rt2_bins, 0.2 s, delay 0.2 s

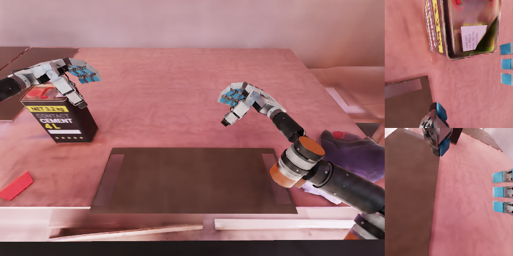R 616 -134 182, -12 54 -83, -91 28 31, 112, tips -101 -43 147, -144 -174 141, -117 -194 138, -88 -211 136. L 656 386 238, -10 -26 -96, 93 31 -18, 136, tips -104 38 147, -151 196 132, -122 214 131, -91 227 130. Base. Head 0 47. Camera 128 1 642, 68 -1 -73, -1 -100 1

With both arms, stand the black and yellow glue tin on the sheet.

0 130 128 131 133 125 128 39 128 128 128 127 127 127 127 126 127 127 126 127 127 137 130 123 124 128 11 128 128 128 128 128 128 128 128 128 128 128 128 128 128 128 128 128
